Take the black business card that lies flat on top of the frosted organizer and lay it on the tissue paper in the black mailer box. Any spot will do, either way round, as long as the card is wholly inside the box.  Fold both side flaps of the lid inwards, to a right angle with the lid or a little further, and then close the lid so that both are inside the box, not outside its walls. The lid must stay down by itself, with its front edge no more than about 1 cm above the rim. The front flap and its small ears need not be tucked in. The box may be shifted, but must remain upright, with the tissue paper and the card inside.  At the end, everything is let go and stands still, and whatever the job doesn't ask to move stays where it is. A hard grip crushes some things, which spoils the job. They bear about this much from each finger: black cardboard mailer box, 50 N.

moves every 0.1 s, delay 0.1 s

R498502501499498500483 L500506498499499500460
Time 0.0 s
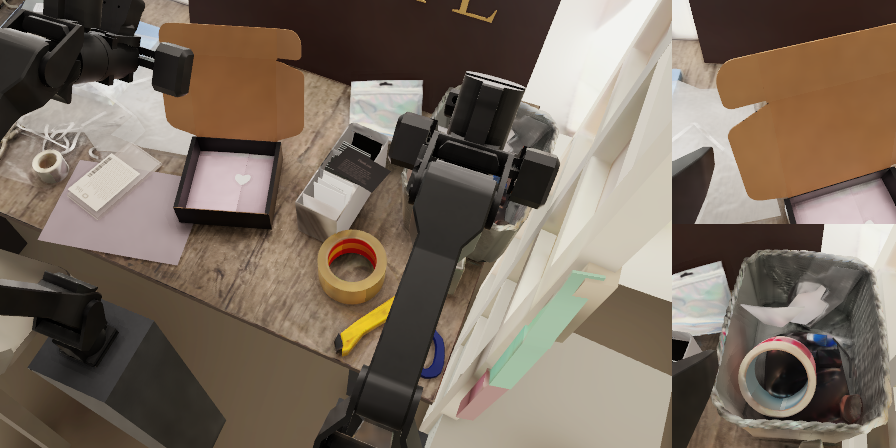C559 R546649368530563572593499462087 L437649412524562574594503467087

R496504503497496499484 L500512497498498500460
R496506504497494499500 L500514496497498500466
R496506504497494498500 L499514495497498500487
R496506504497495499500 L499514495498498500505
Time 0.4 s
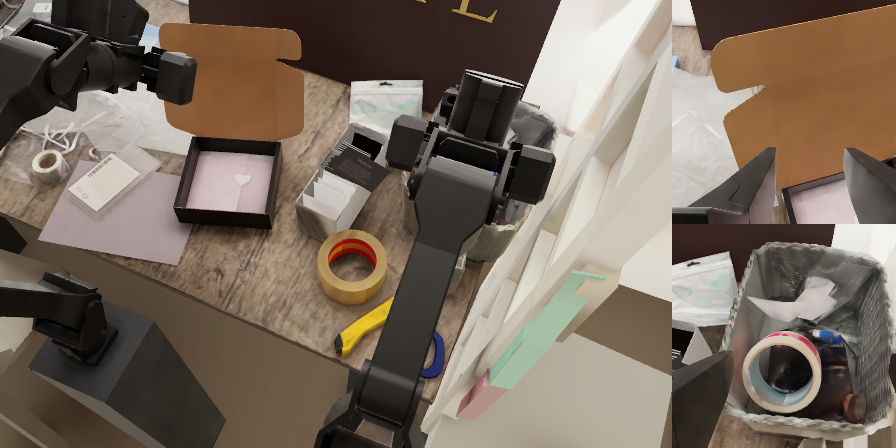C559 R544650370526565571595497468071 L437653411523565573595502468034

R496505504497495499500 L499514496498498500500
R496505503497495499500 L499513496498497501500
R496505503497495498500 L500513496498497501500
R496505504497495499500 L499515496497498500500
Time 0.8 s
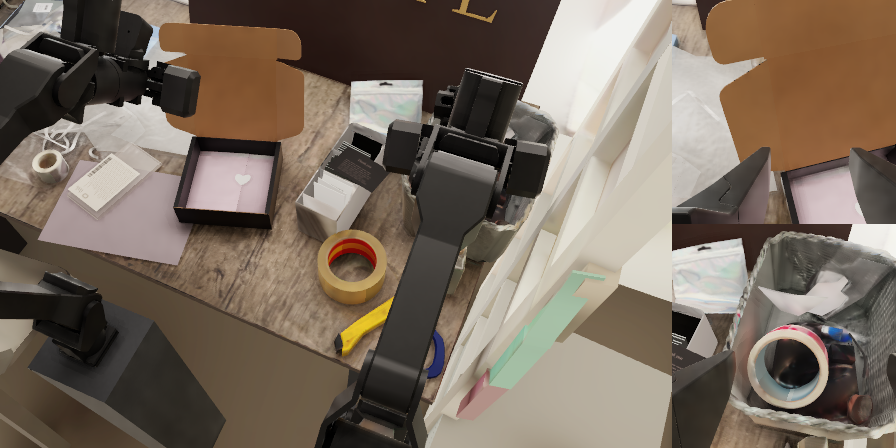C559 R543653371522568570597494475070 L436659409520567571596502471035

R495505504497494499500 L499514496497498500500
R495505504497494499500 L500514495497498500500
R496505503497495499500 L500513495498498500500
R496505504497495499500 L499514496498498500500
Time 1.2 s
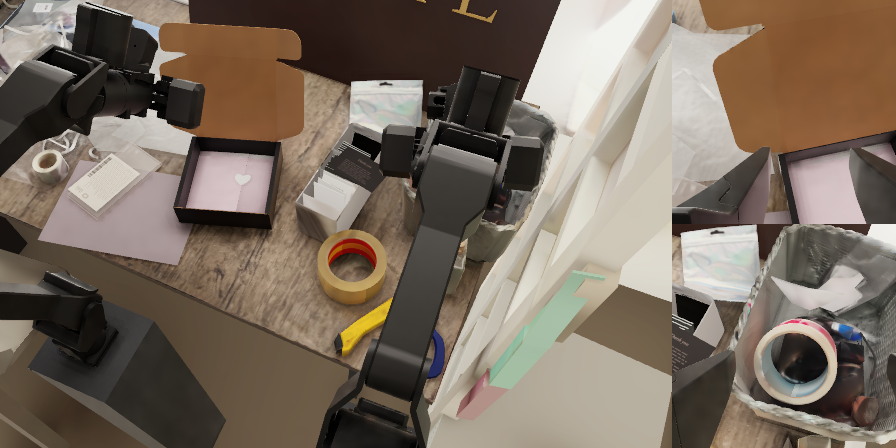C559 R541655372518570569598492482070 L436665408518570569597501474035

R496505504497494498500 L500514496498498500500
R496505504497494498500 L500514495498498500500
R496505503497495499500 L499514495498497501500
R496504503497495499500 L499514496497497501500
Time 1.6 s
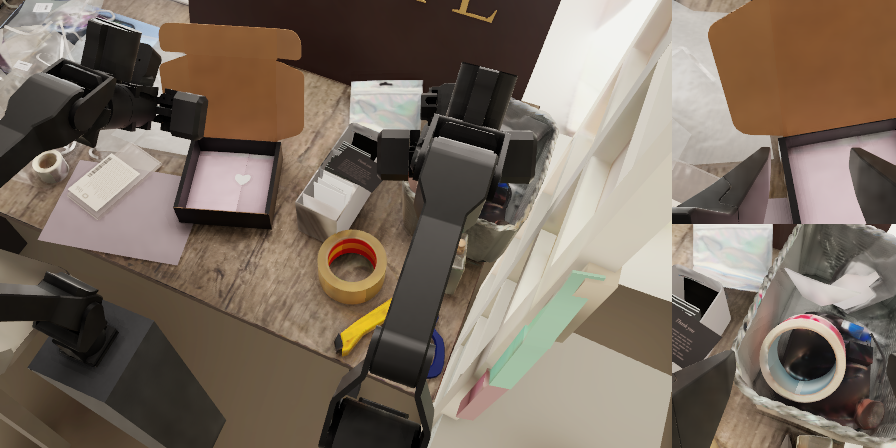C559 R540657374514573567599490490070 L436670406515572568597501477035

R495505504497495499500 L500513496497498500500
R496504504497494499500 L499513496498498500500
R496505504497494499500 L499515496498498500500
R496505503497495498500 L499515496497497500500
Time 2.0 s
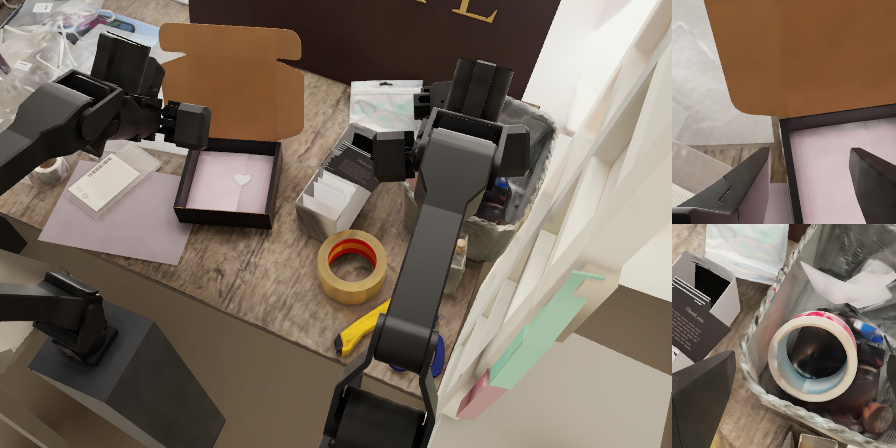C559 R538659375511575565599489497070 L436675404513574566598501480035

R496505503497495498500 L500515495497498500500
R496505504497495499500 L500515495497498500500
R496505504497495499500 L500514496498498501500
R496505504497495499500 L499513496498497500500
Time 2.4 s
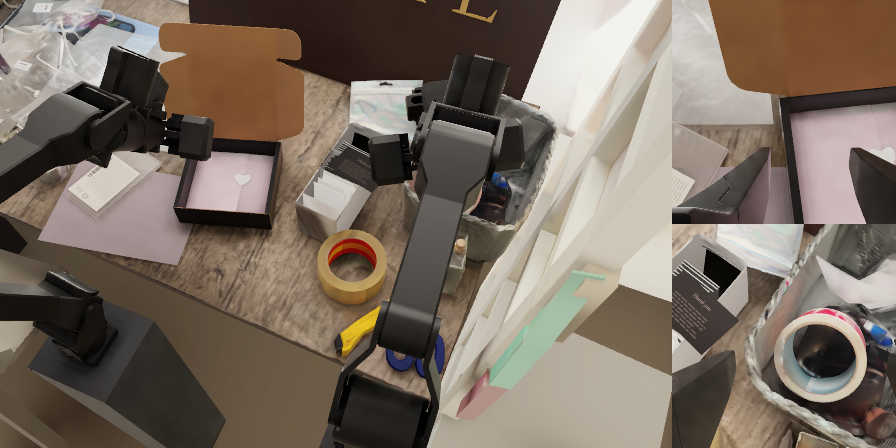C559 R536661377507578562599487506070 L435682402511577563599500483035

R495505503497494499500 L499514496498498500500
R496505503497494499500 L499514495497498500500
R496504504498494498500 L500514496497498501500
R496505504497495499500 L500515496497497500500
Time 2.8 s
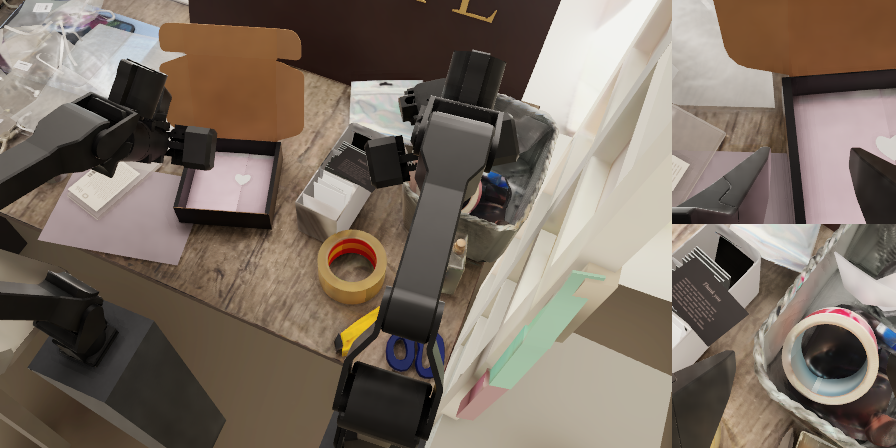C559 R535663378503581559598486514070 L435687401508579561599501486035

R496505503497495499500 L500514496498498500500
R496505503497495499500 L500514495498498500500
R496505504497495498500 L499514495497498501500
R496505504497494499500 L499514496497498500500
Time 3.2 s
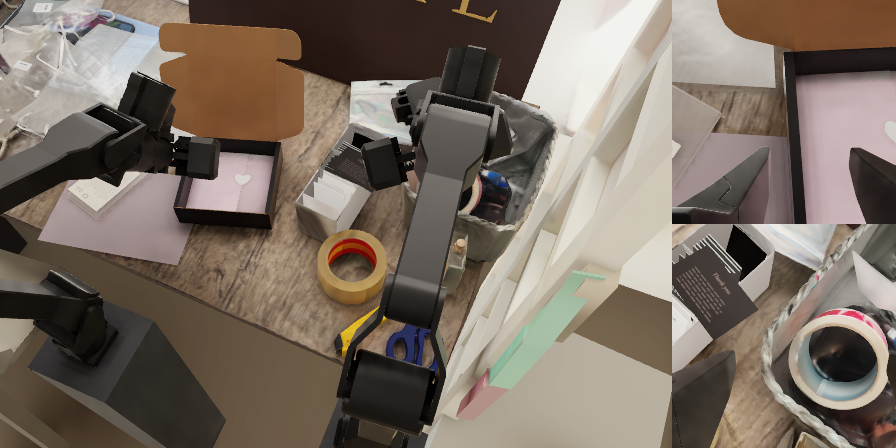C559 R533665379501583556597485521070 L435692399507581559599501488035

R496505504497494499500 L499514496498498500500
R496505503497495499500 L499515495498497501500
R496504503498495498500 L500514495497497501500
R495507505496493498500 L500508498
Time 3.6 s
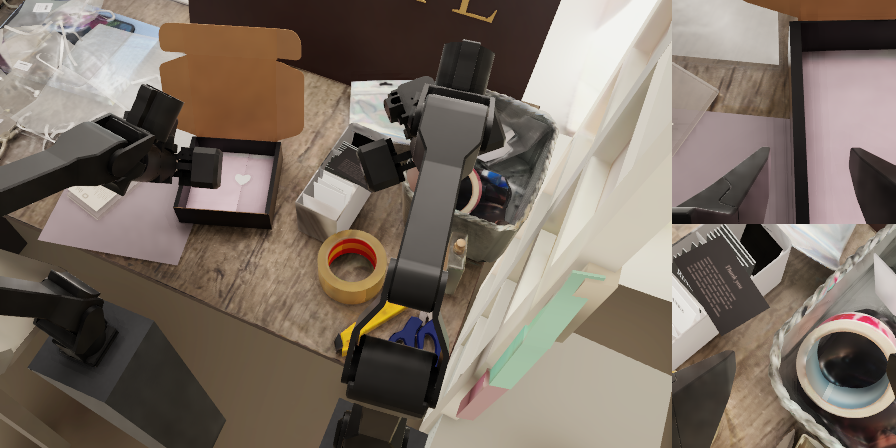C559 R531668381497585552594485530070 L435698397504583555600501492035

R493509507495490498500 L500503500
R492510507494489497500
R495506504497494498500
R495506504496494499500
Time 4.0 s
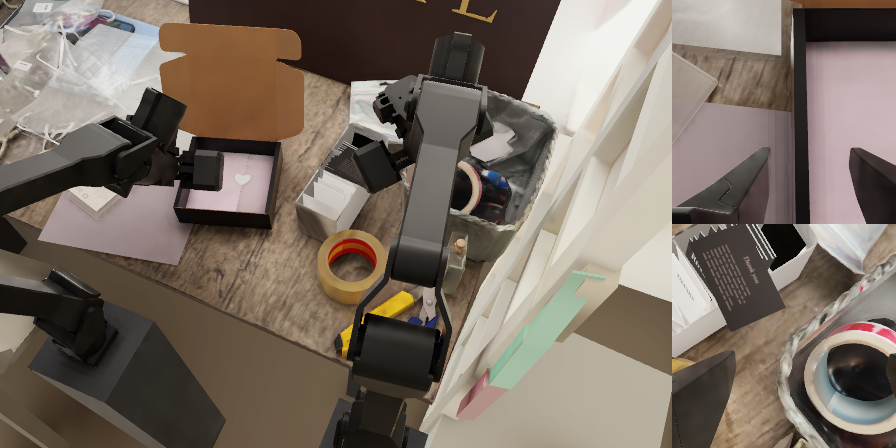C559 R528671383494589546589484543070 L434700397503584554600501494035

R494509505495492498500
R492510507494489497500
R495506504496493498500
R496505504497494499500
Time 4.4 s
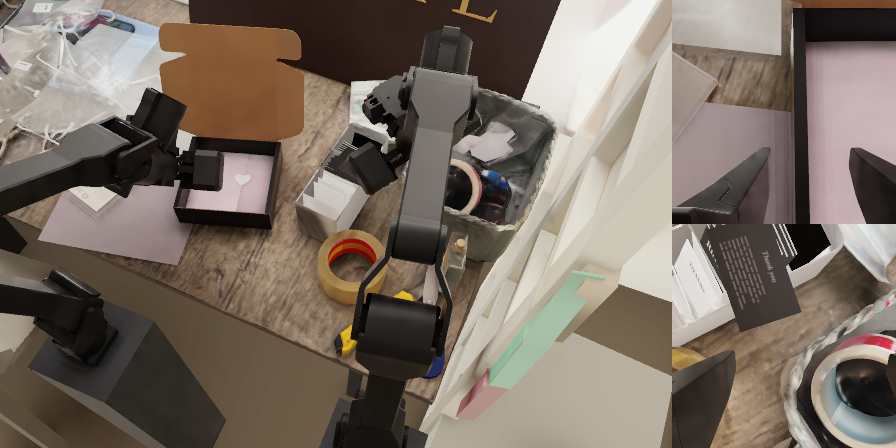C559 R525675385491592539583485554070 L434700397503584554600501494035

R495507505496493499500
R494508505495492498500
R494507504496493498500
R495506504497494499500
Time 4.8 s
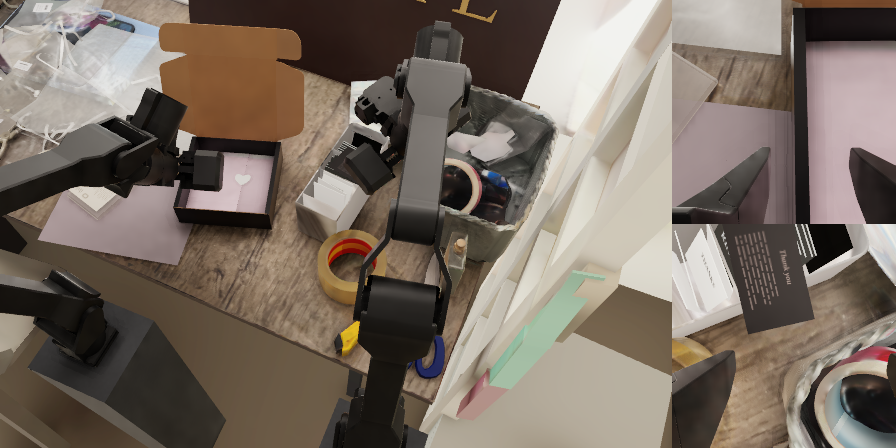C559 R523677387489594532577487562070 L434700397503584554600501494035

R496506504497494499500
R496506504497494498500
R496505504497495498500
R496504503497495499500
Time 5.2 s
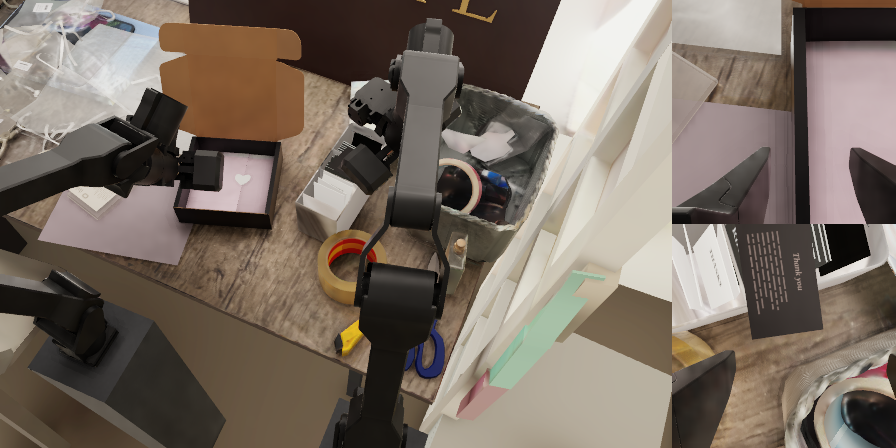C559 R521680389489595528572489569070 L434700397503584554600501494035

R497504502497496499500
R498503502498497499500
R498503503499497499500
R499503502499497499500
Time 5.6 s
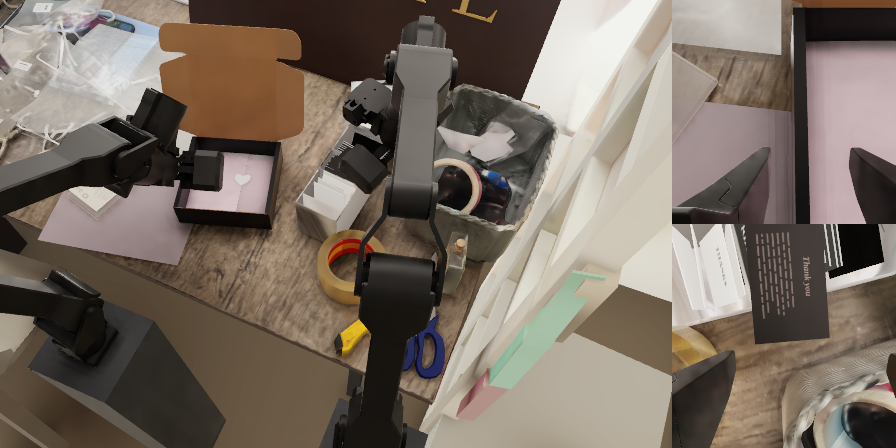C559 R520682390488596524568490573070 L434700397503584554600501494035

R498503502498497500500
R498503502498497500500
R498503503498497499500
R497503503498496499500
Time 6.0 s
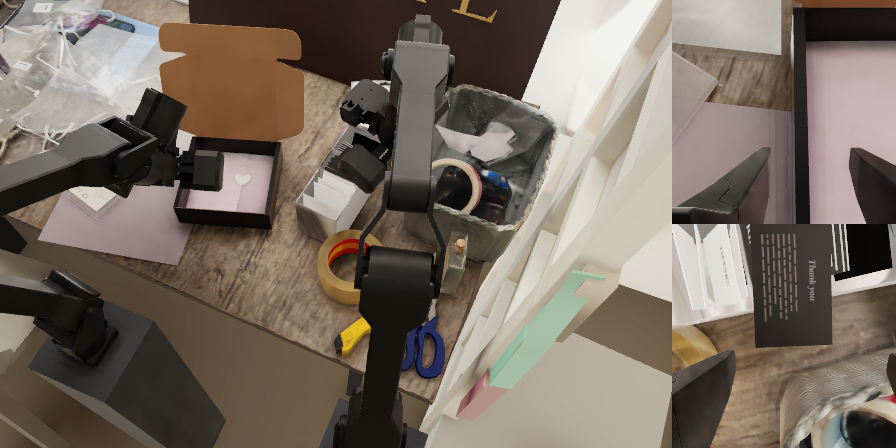C559 R519683390488597521565492576070 L434700397503584554600501494035

R498503502498496499500
R498503502499497499500
R498503502498497499500
R498503502498497499500
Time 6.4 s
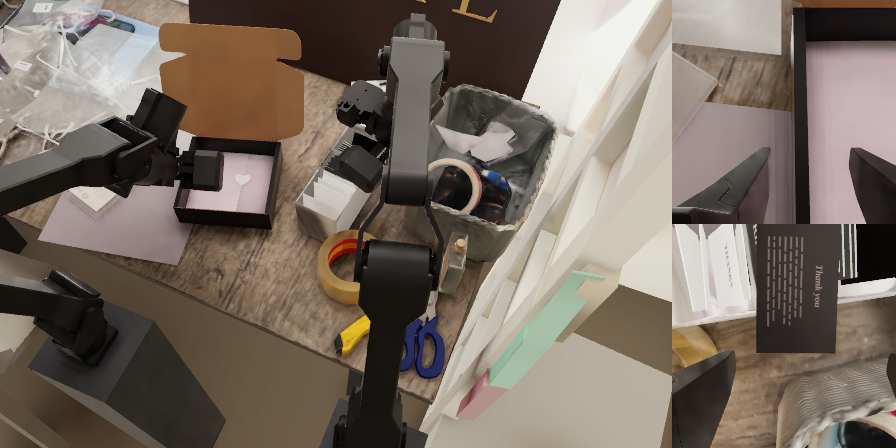C559 R518684391488598518561493579070 L434700397503584554600501494035

R499501501
hold
hold
hold
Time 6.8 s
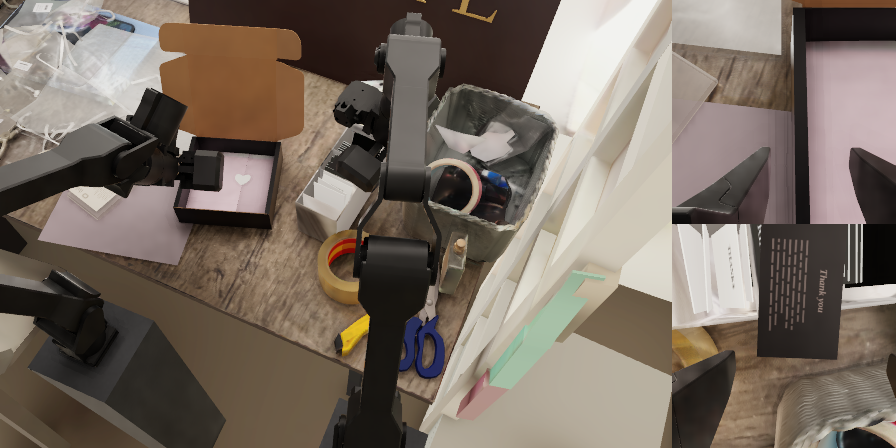C559 R518685392488598516559494581070 L434700397503584554600501494035

hold
R500506500 L500504500
R500512499498500500500 L501507500
R500515499 L500510500
R501513499498499500500 L500509500
R501512499 L500508500
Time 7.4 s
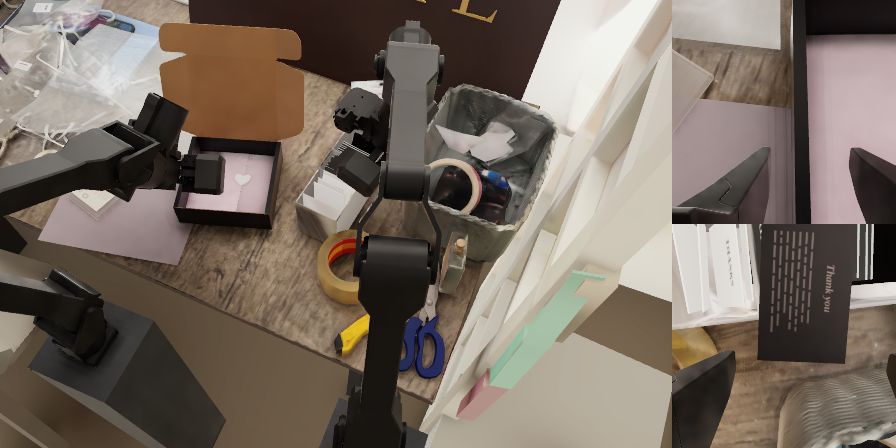C559 R518689391488598514559495581070 L435703397503584554600501493035

R501508499499499500500 L500506500
R501508499 L500505501
R500508500499500500500 L500506500
R499509500 L500505500
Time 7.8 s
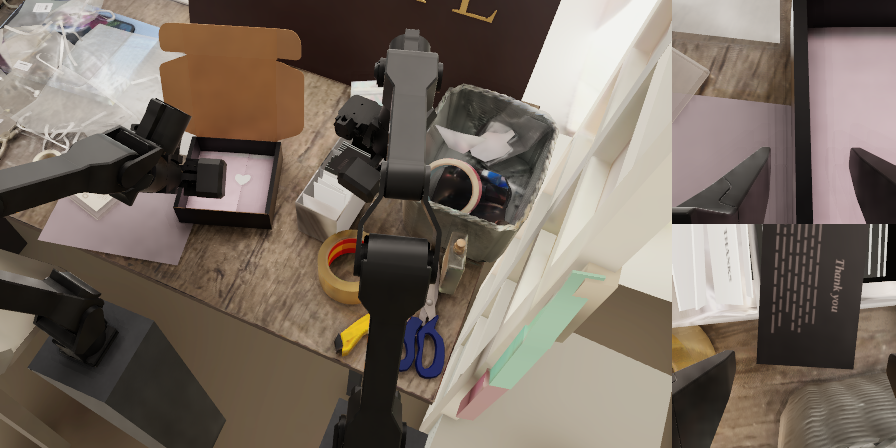C559 R518692391488598513558496582070 L435705397503584554600501493035

R500508500 L500505500
R501507499499500500500 L500504500
R501506499 L500504500
R500506500 L501504500
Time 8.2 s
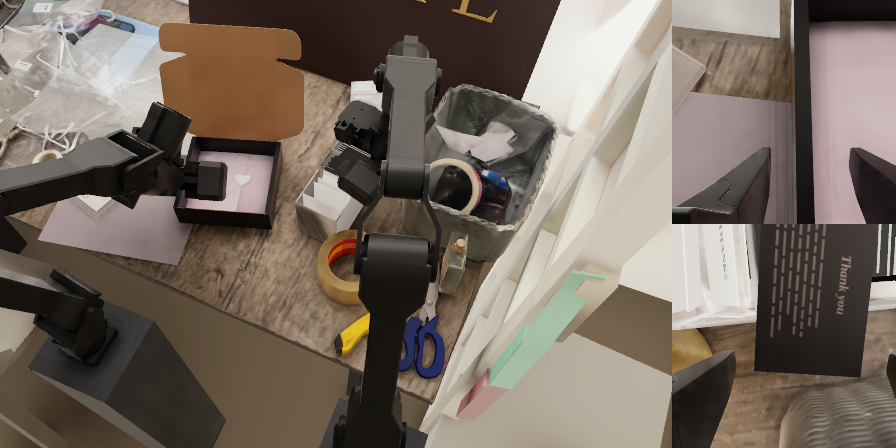C559 R518695391488599512558497582070 L435707397503584554600501493035

R500506500 L500503501
R500504500 L500503500
R501504499 L500503501
R500504500 L500504500
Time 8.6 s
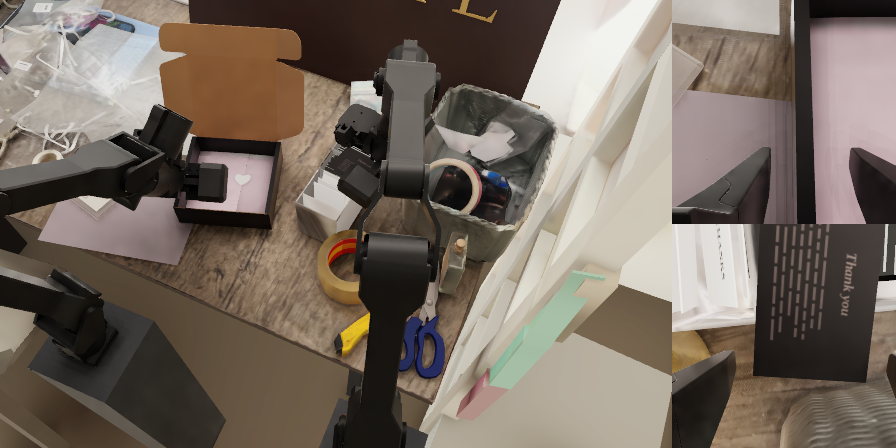C559 R518697391488599512558497582070 L435708397503584554600501494035

R500505500 L500504500
R500506500 L500504500
R501506500 L500504500
R500505500 L500505500
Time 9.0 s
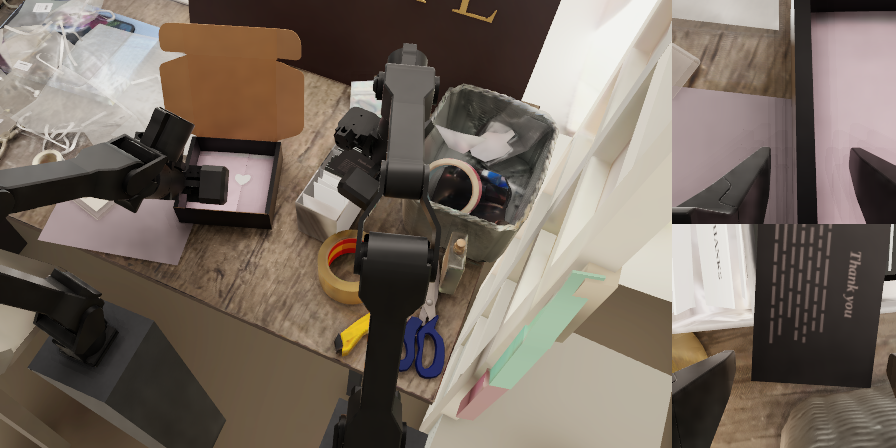C559 R518699391488599512558497582070 L435710397503584554600501493035

R500504500 L500505500
R500505500 L501504500
R500504500 L500503500
R501502500
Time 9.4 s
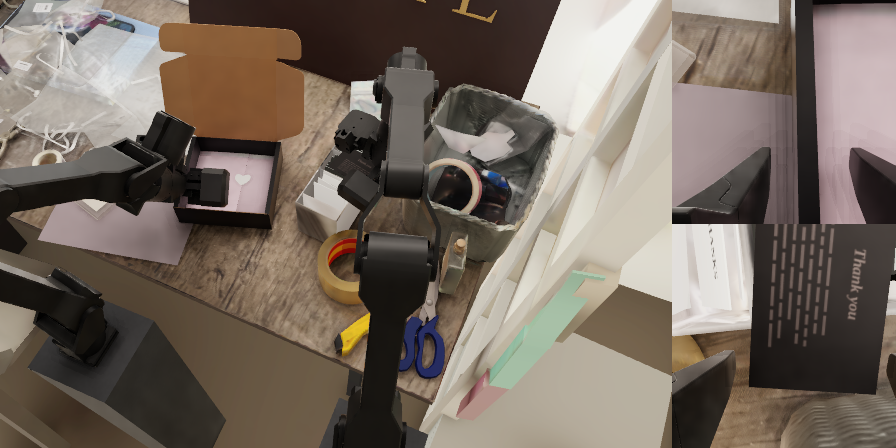C559 R518700391488599512558497582070 L435712397503584554600501493035

hold
hold
R500500500499500500495 L500500500500500500495
R500500500499500500495 L500500500500500500495
R500500500500500500494 L500500500500500500494
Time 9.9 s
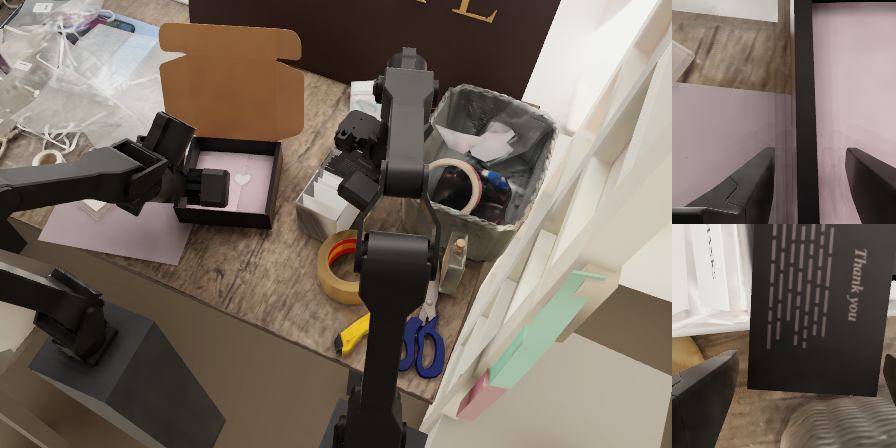C559 R518701391488599511558498582065 L435712397503584554600501493030

R500500500500500500494 L500500500500500500494
R500501500500500500495 L500500500500500500494
R500499500500500500494 L500500500500500500494
R500500499499500500494 L500500500500500500494
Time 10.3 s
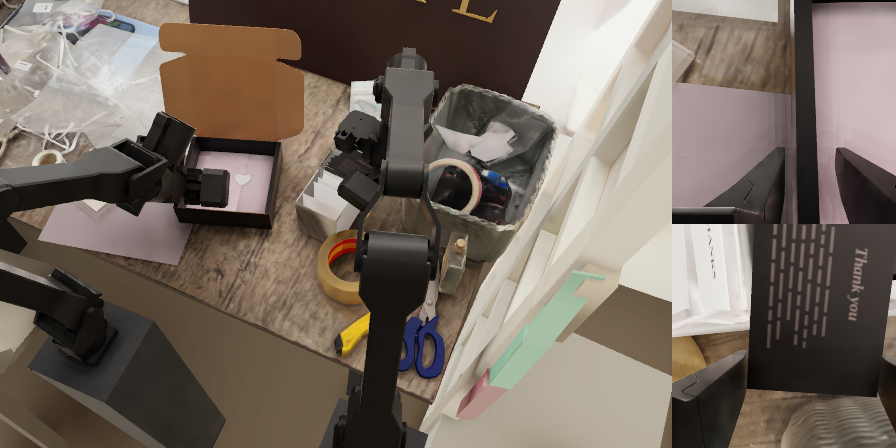C559 R518701391488599511558498582055 L435712397503584554600501493019

R500500500500500500494 L500500500500500500494
R500500501500500500494 L500500500500500500495
R500501500500500500495 L500500500500500500495
R500500500500500500495
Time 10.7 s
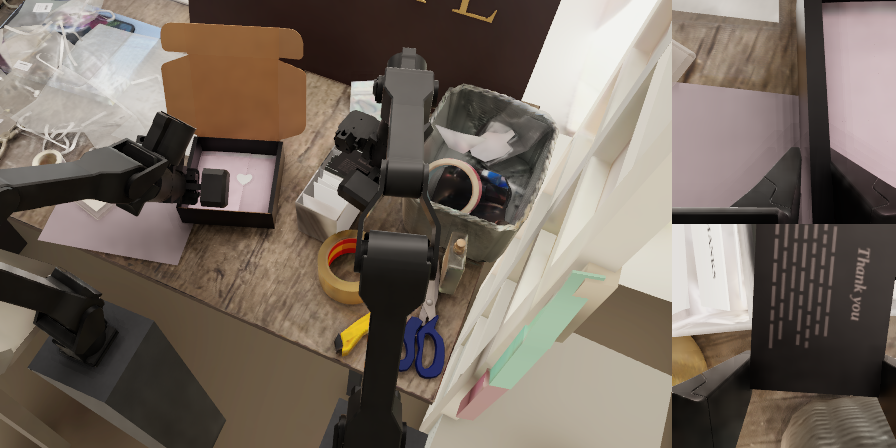C559 R518701391488599511558498582052 L435712397503584554600501494010

R500500499500500500507
hold
hold
hold
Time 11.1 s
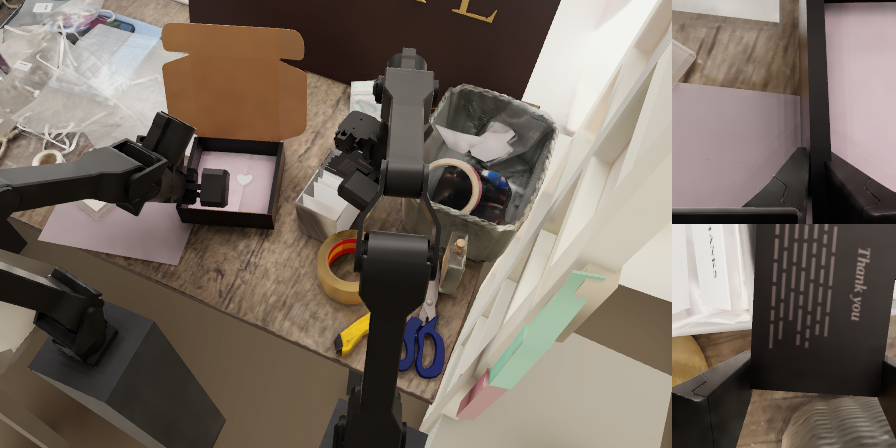C559 R518701391488599511558498582052 L435712397503584554600501494004

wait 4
R500495500 L499500503500497499500
R500490500 L498500505500495499500
R500488500 L498499506500494500500
R500489500 L498499506500494500500
R500491500 L499499505500495500500
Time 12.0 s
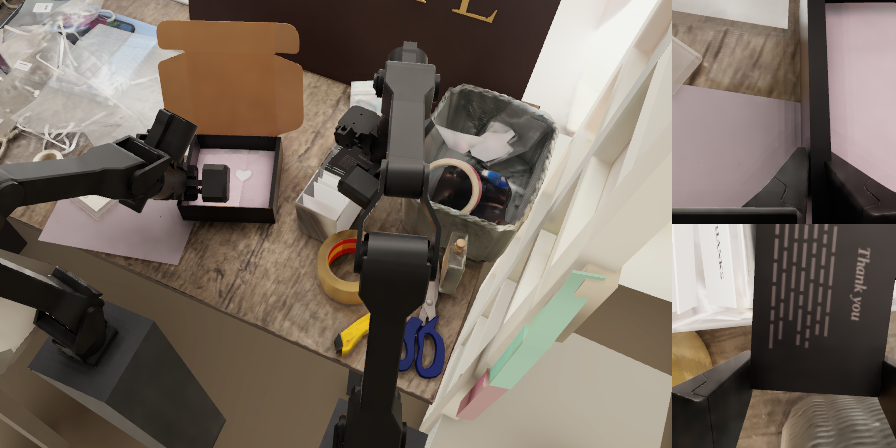C559 R518697391488599511558498582052 L434712399500584554600501499004

R500492500 L499499505501496500500
R500493499501500500500 L499499505501497500500
R500493500 L499499505
R500494500 L499499505500498500500
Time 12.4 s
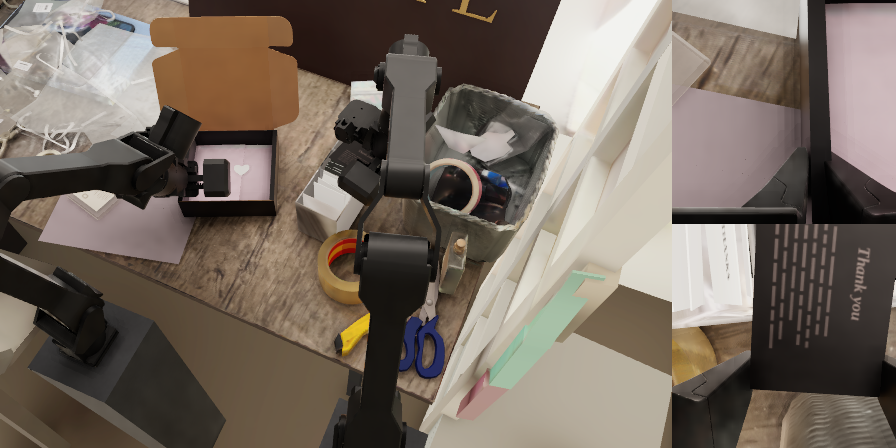C559 R518694391488599512558497582052 L434712401497584555600501504004

R500494500501500500500 L499499505
R500495500 L500499504
R500495500 L500499504
R500495500501500500500 L500499504500499500500
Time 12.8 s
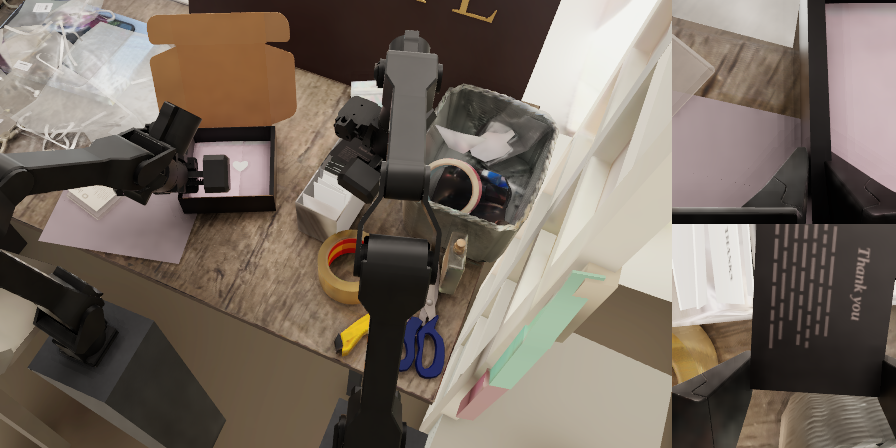C559 R518692391488598513558496582052 L433712402496584554600501506004

R500495500 L499499504
R500496500501500500500 L500499504501499499500
R500495500 L499499503500499500500
R500496499501500500500 L500499503500498500500
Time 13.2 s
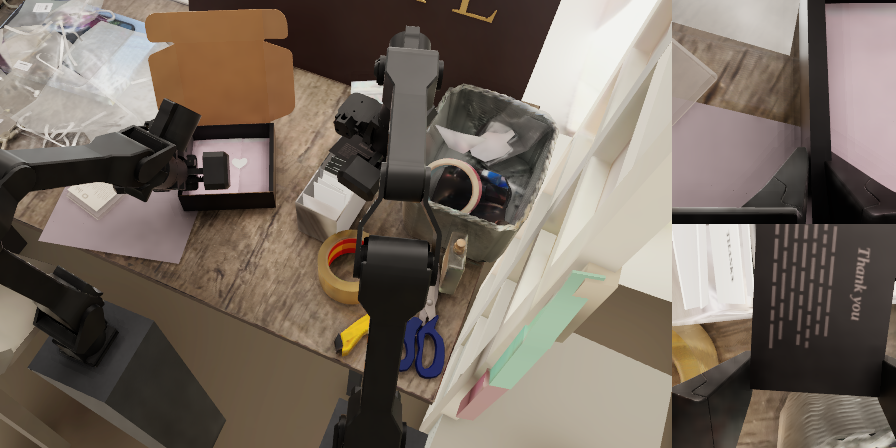C559 R518690391488598514558495582052 L433712403495584554600501507004

R500496500 L500499504
R500496500 L499499504
R500495500501500500500 L499499504
R500497500 L500499502
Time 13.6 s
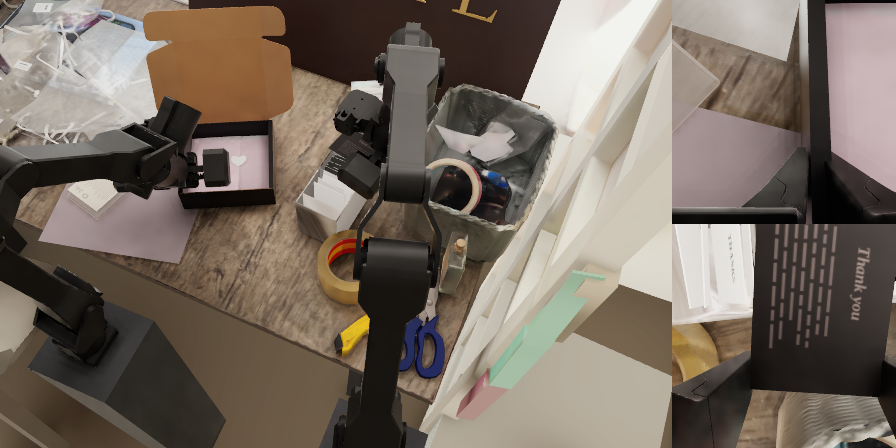C559 R518688391488598515558494582052 L432712405494584554600501509004

hold
L501499501
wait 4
L500500502500506500500
L500500502500512500500
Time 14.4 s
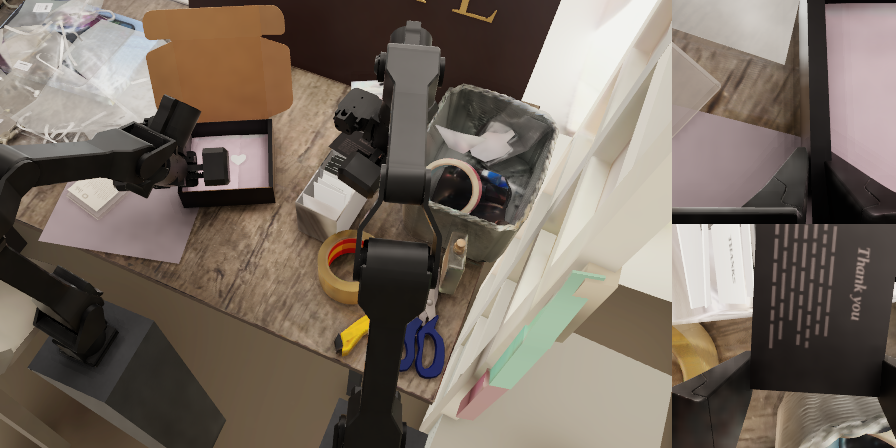C559 R518688391488598516558494581052 L432712405495584554600501508004

L500500502500516501500
L500500501501516501500
L499500502501514501500
L499500503500512501500
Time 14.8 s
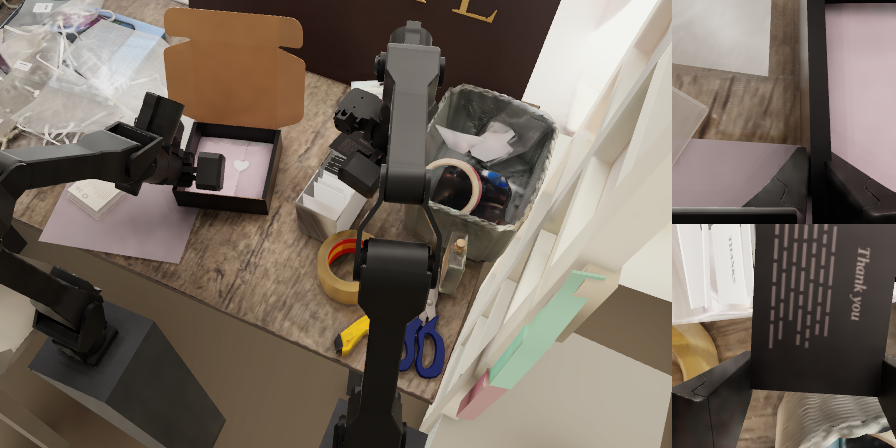C559 R518688391488598516558494582052 L432712406505584555599502488004

L499500504500511501500
L500500502500507500500
hold
hold
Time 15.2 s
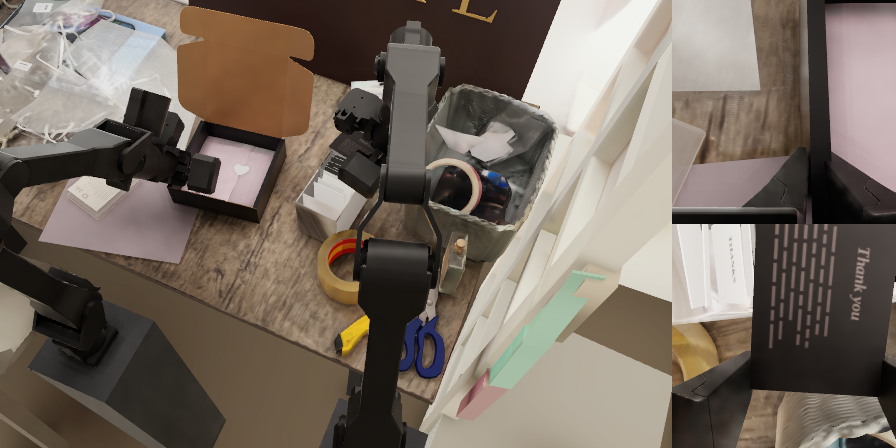C559 R518688391488598516558494582052 L432711407512583554597502476004

hold
hold
hold
R494501501501501501500 L500497500500500500526
R488501501501503501500 L499494500500499500526
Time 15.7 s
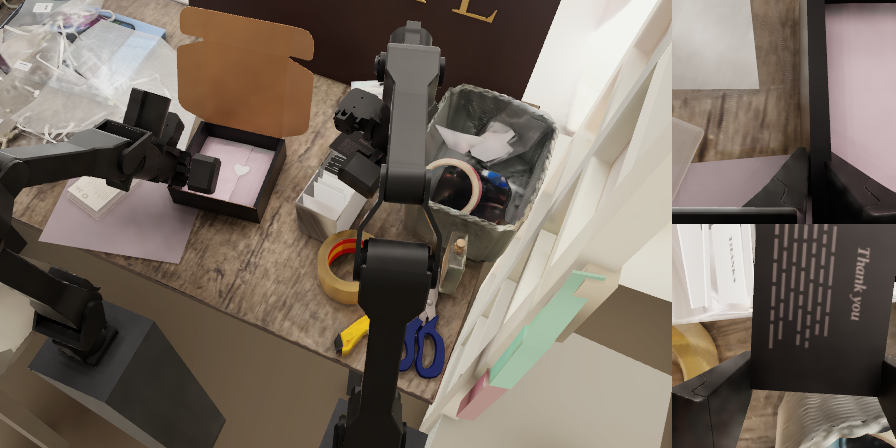C559 R518688391488598516558494582052 L432711407512583554597502476010

R485501501501504502500 L500491500500500500514
R485500502501505502500 L500493499
R486501502501505502500 L500492500
R485501502501505502500 L500492500
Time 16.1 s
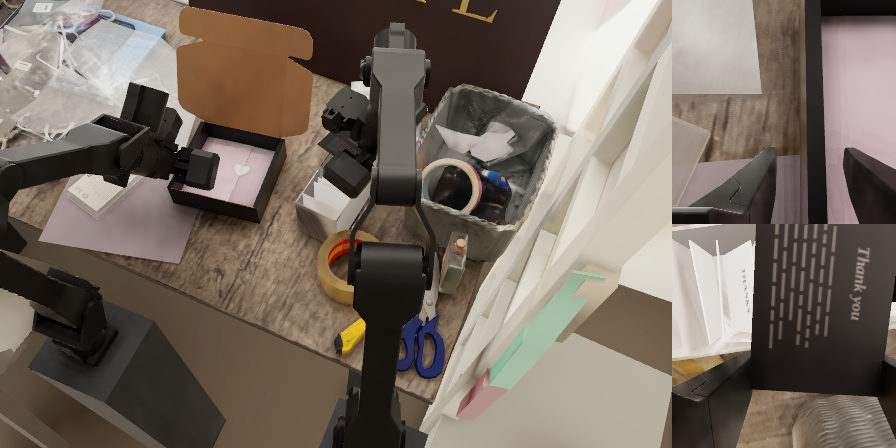C559 R513688391487598517561494579052 L432709407512584554597501476030

R484501502501504501500 L500492500
R487500502501503501500 L500493500
R487500502501503501500 L498493502501499500500
R487500502501504501500 L496492504501499499500
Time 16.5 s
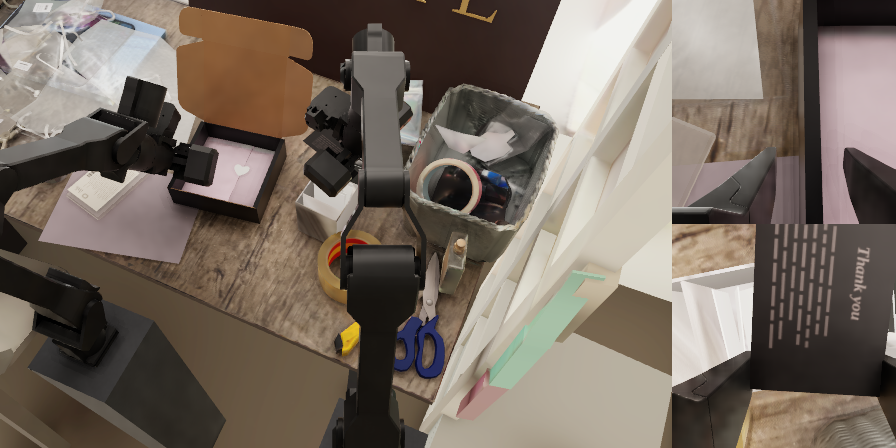C559 R506689392486597519566494575052 L432705407512583554597501476030

R485500502500505502500 L495491504502500498500
R485501502501505502500 L495491504
R486501502501505501500 L496492504501500499500
R485502502501504501500 L496492505501499499500
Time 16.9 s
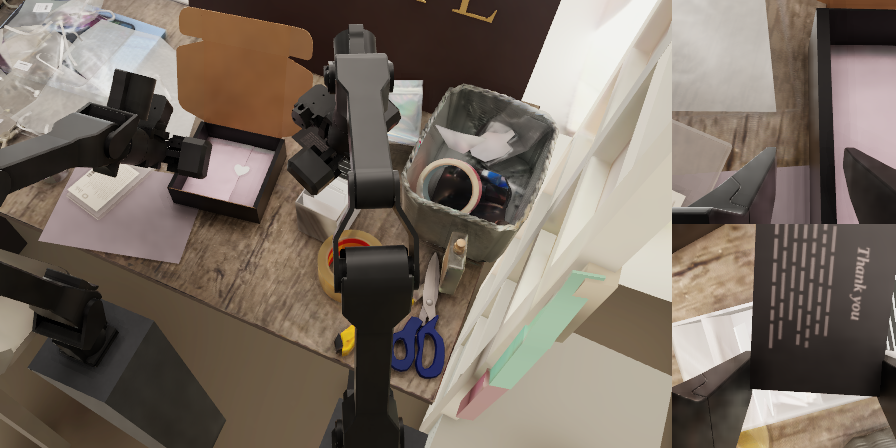C559 R501689392486597521571495571052 L430702409513582556597500477030

R485500502501504502500 L496491505502499499500
R488501501500503502500 L497493503
R487501502500503501500 L495494505502500498500
R486501502501504501500 L492494507502499498500
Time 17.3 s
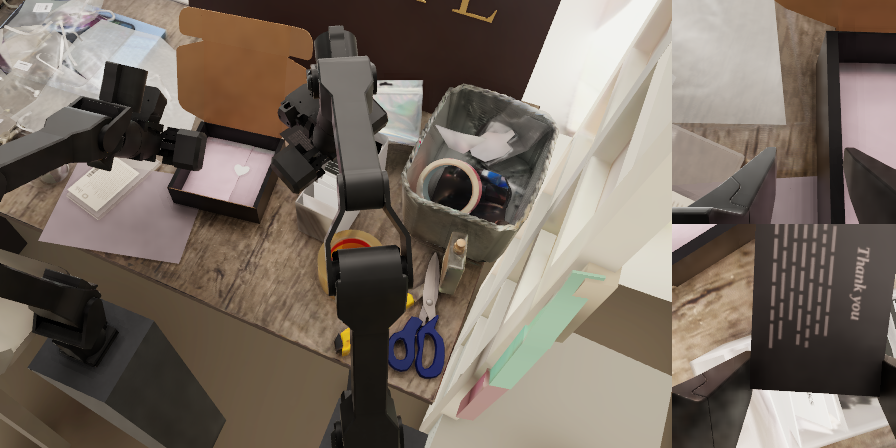C559 R495689393485596523574496567052 L429699410513581558598499479030

R485502502501504501500 L491494509503499498500
R485502502500504501500 L492493509503499498500
R486501502500504501500 L492493509503499497500
R485502502500504501500 L492493509503499497500
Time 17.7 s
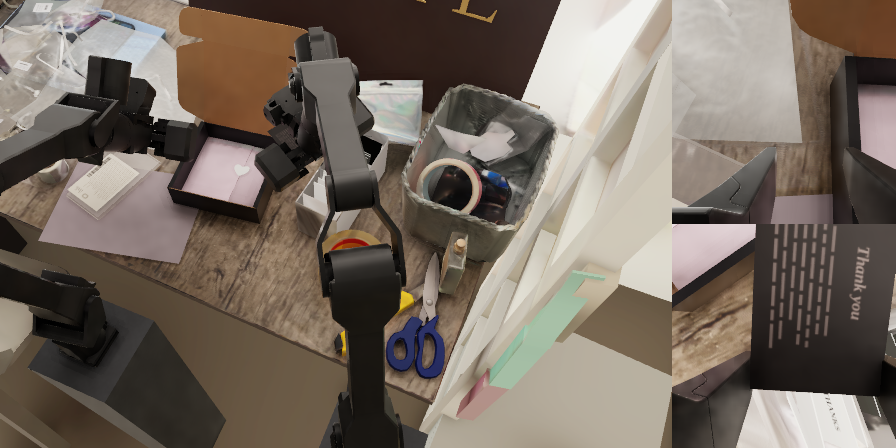C559 R490690394485596524578496563052 L425696414515578561598497480030

R485502502500504501500 L492494509503499498500
R488502502500503501500 L494496507
R488502502500503501500 L494495507502499498500
R487502503500503501500 L492495508502499497500
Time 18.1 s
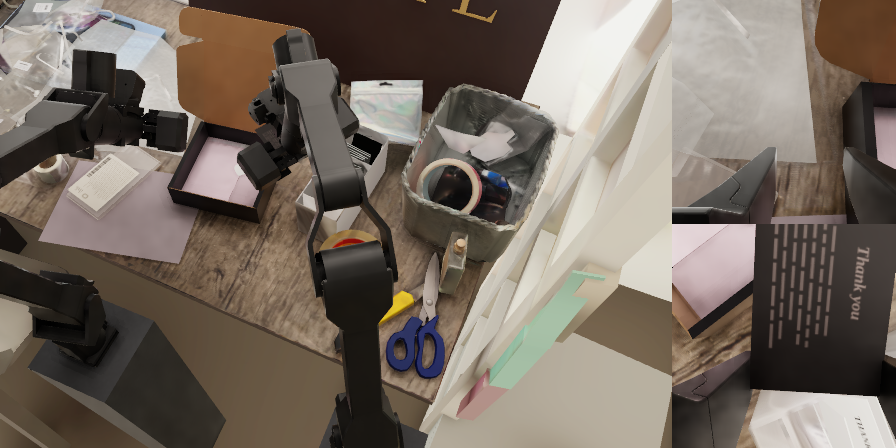C559 R484691394485596524580498559052 L422694417516575564598494481030

R485503502500503500500 L491494509503499497500
R485504502500503500500 L492494509503499498500
R485503502500503501500 L492494508503499498500
R485502503500504501500 L492493509503499498500
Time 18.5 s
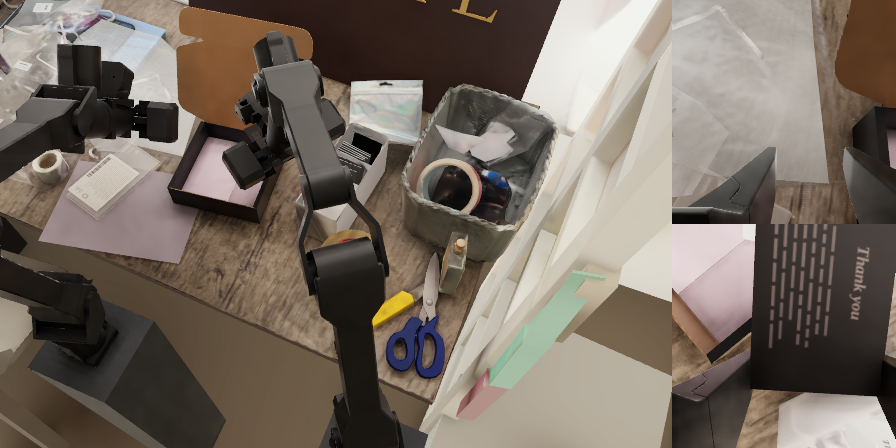C559 R479692395486596525582498557052 L419692420518572567598492483030

R486503502500504501500 L492494509503499497500
R488502502 L493495507
R488503502499502500500 L494495507502500498500
R487503502499503500500 L493494508502499498500
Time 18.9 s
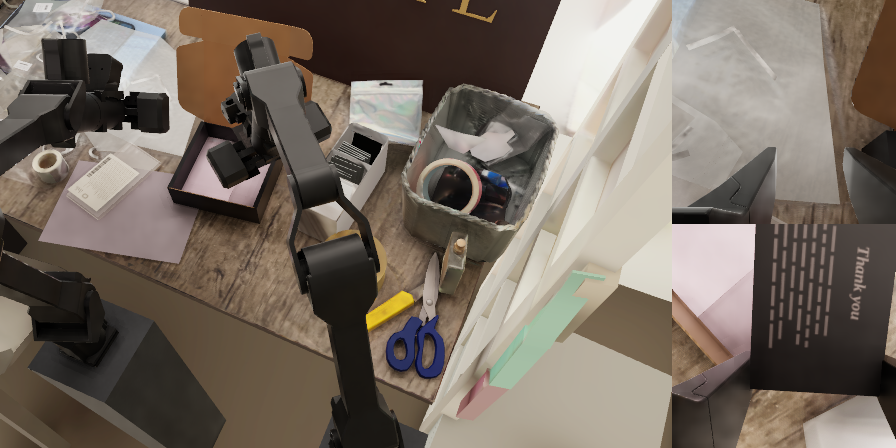C559 R473693395485596525585499553052 L416689424519569570598489484030

R486503502500503500500 L492494509503499498500
R486503502500503500500 L491494509503499498500
R486503503500503501500 L492495509503499497500
R485504502499503501500 L492494508502499497500
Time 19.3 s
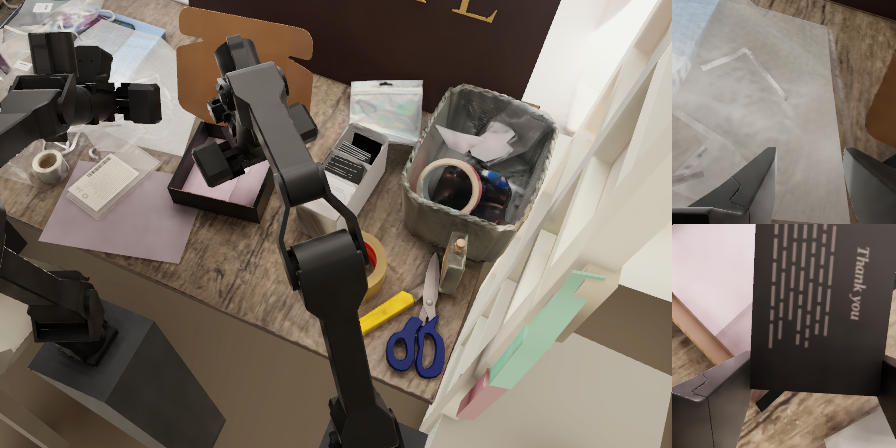C559 R467694396486596525587499550052 L413687427521566573598486485030

R485504502499503500500 L492494509502499498500
R488503501 L493495507502499498500
R490505502499502500500 L492495507503499498500
R491508503 L492494509503499497500
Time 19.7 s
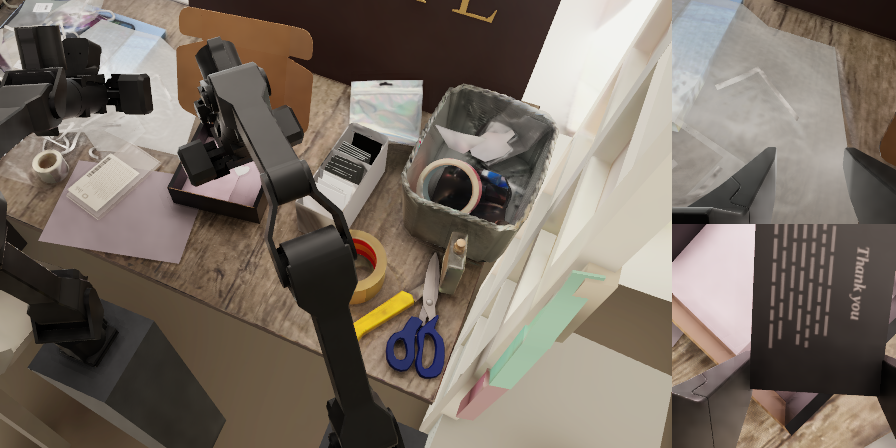C559 R462696396487596524588500547052 L410685430521563575598484486030

R491511504499502500500 L491493510503499497500
R491511503498502499500 L491493510503499497500
R491510504 L490493510503499498500
R491510504499502500500 L491493510503499498500
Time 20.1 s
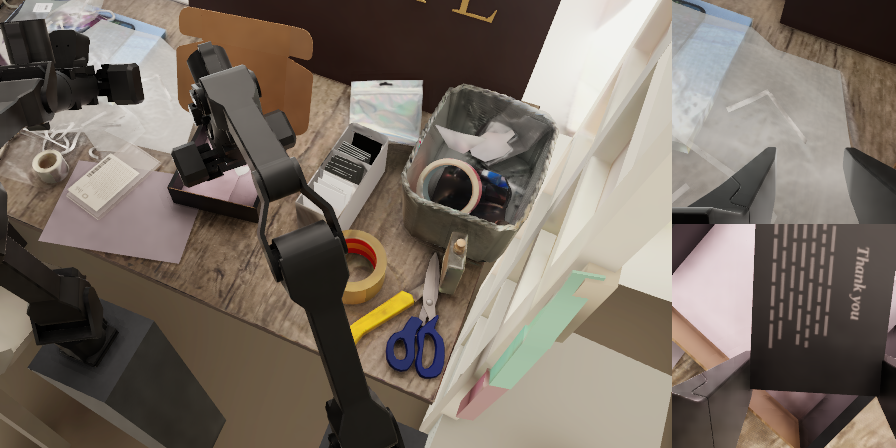C559 R459700398488597522589501545052 L406682434523559578597480487030

R492510503498502500500 L491493509503499498500
R494510503 L496497505
R497509502499500499500
R499510502
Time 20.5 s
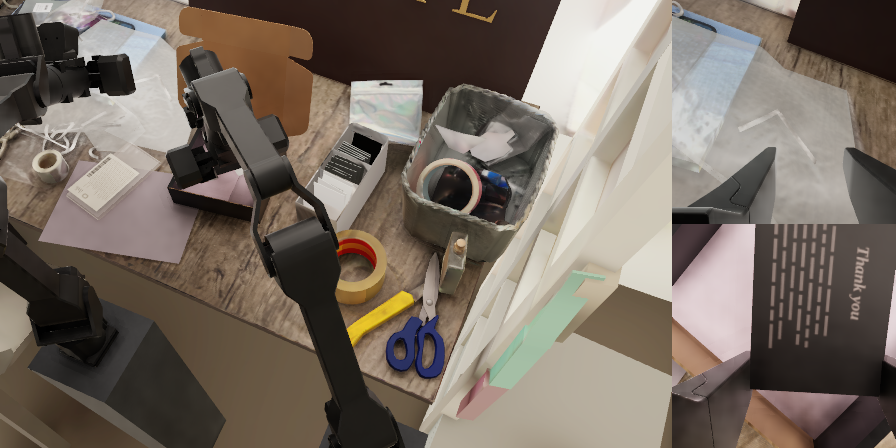C559 R456704399489597521590501543052 L403680437523556580597478487030

R499509503499500499500
R499508502
R499507502499500500500
R499506501
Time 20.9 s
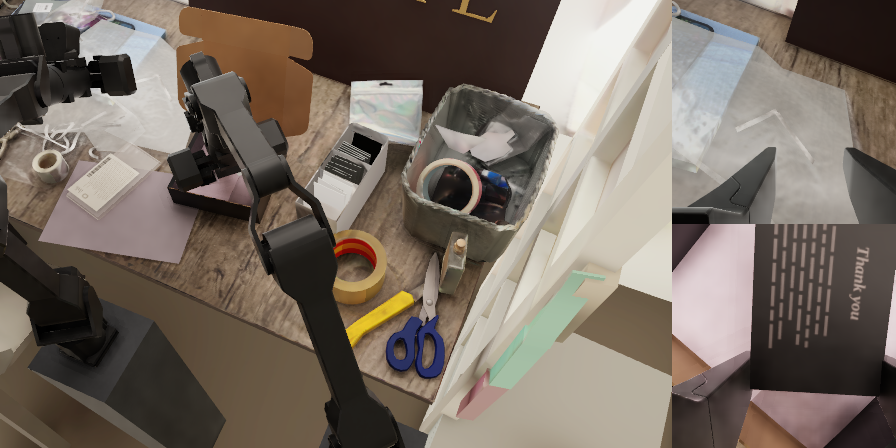C559 R456708399490598519590501543052 L404680437523556580597478487030

R499506501499500500500
R499506501
R499504501499501499500
R500504501
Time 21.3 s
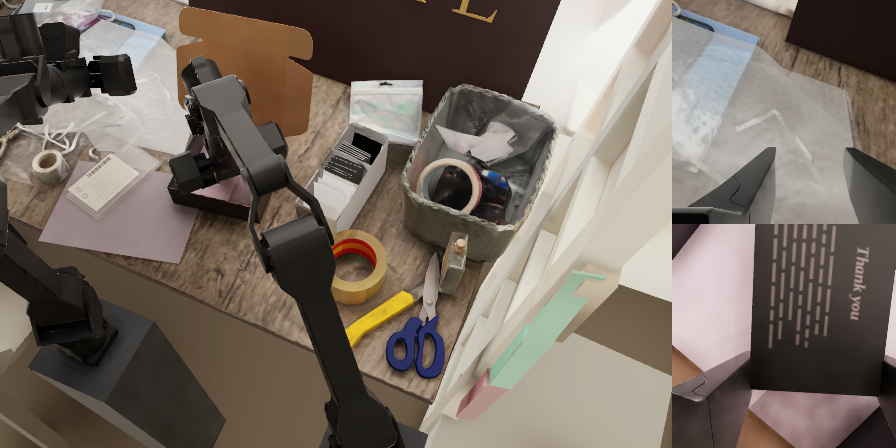C559 R456710400490598518590501543052 L404680437523556580597478487030

R500504501
R500505500
R500505500
R500505500
